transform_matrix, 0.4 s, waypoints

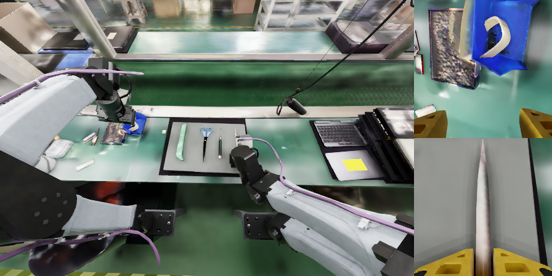R 278 -127 37, 78 1 -63, 5 -100 5, 9. L 351 350 154, 19 40 -89, 9 -91 -39, 50. Camera 68 -3 561, 45 3 -89, 2 -100 -2
right matrix: 0.625 0.051 0.779 0.278 0.074 -0.997 0.006 -0.127 0.777 0.054 -0.627 0.037; gripper: 0.009
left matrix: 0.977 0.090 0.194 0.351 0.004 -0.915 0.404 0.350 0.214 -0.394 -0.894 0.154; gripper: 0.050

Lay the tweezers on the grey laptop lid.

right matrix: 0.609 -0.012 0.793 0.290 0.008 -1.000 -0.021 -0.124 0.793 0.019 -0.609 0.037; gripper: 0.000
left matrix: 0.977 0.090 0.195 0.351 0.004 -0.915 0.404 0.350 0.214 -0.394 -0.894 0.154
